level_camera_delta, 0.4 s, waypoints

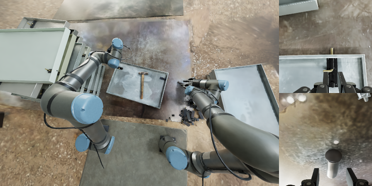R 405 801 273, -46 82 33, -58 0 -82, 46. L -283 739 483, -34 93 11, 30 -1 96, 17. Camera 836, -6 98 21, 100 6 0

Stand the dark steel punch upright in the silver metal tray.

R498518500500499500460 L500500500500500500501
